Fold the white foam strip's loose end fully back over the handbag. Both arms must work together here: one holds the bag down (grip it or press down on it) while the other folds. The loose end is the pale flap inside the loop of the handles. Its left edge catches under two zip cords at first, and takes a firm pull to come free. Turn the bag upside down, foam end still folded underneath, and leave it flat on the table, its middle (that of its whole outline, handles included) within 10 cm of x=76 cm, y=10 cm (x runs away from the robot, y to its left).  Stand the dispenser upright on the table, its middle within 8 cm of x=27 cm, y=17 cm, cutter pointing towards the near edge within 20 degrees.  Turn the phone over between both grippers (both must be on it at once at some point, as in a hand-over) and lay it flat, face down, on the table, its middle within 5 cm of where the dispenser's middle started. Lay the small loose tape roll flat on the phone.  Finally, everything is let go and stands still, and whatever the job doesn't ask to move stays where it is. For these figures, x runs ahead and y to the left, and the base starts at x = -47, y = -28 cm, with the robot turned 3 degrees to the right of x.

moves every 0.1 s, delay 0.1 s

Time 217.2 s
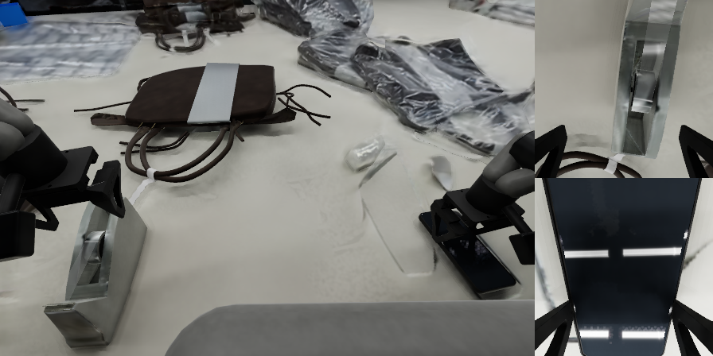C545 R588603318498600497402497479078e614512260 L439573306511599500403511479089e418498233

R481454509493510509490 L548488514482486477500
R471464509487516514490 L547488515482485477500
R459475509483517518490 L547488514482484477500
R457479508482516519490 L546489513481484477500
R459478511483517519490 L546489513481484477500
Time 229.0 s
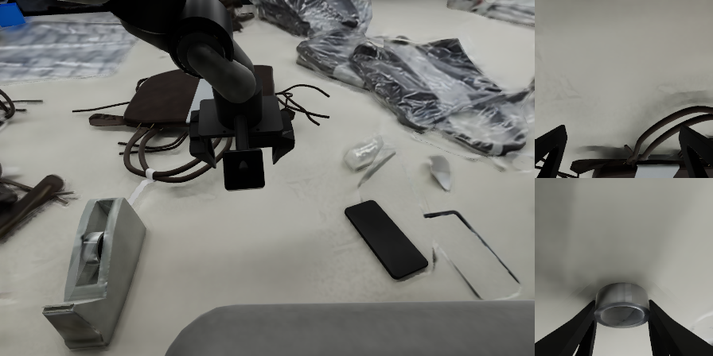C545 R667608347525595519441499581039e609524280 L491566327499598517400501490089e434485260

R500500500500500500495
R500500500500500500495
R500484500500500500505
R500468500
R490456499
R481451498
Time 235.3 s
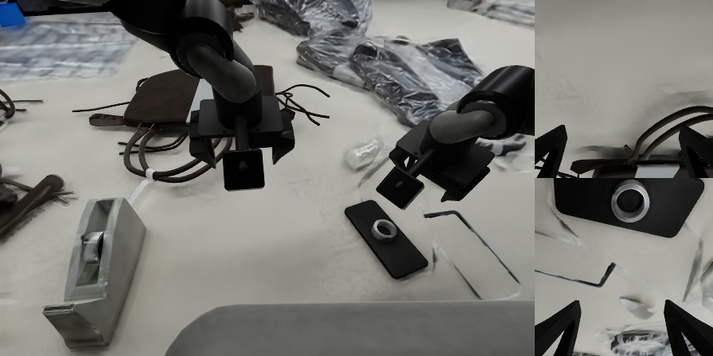C545 R565577326524595519441499581067e604494249 L490566327499598517400501490089e434485260

hold
hold
hold
hold
hold
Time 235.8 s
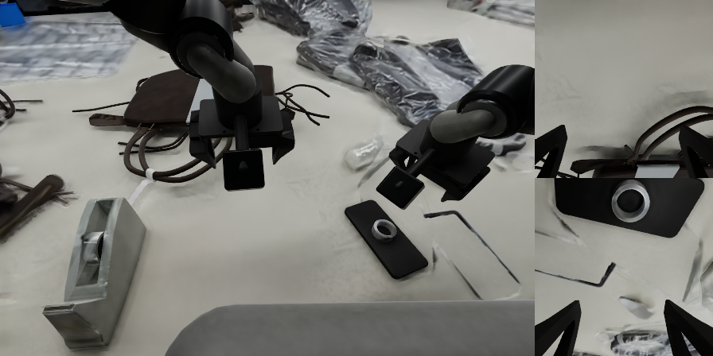C545 R565577326524595519441499581067e604494249 L490566327499598517400501490089e434485260

hold
hold
hold
hold
hold
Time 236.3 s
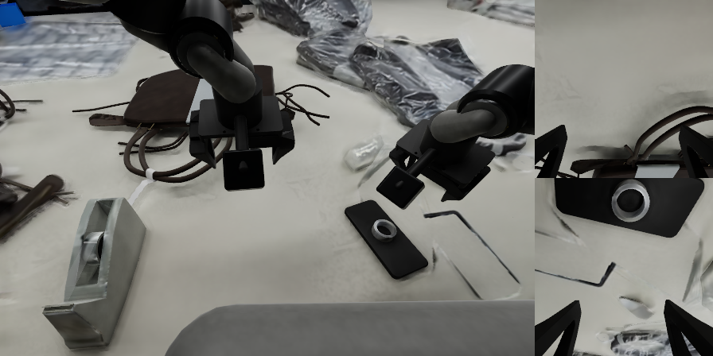C545 R565577326525595519441499581067e604494249 L490566327499598517400501490089e434485260

done
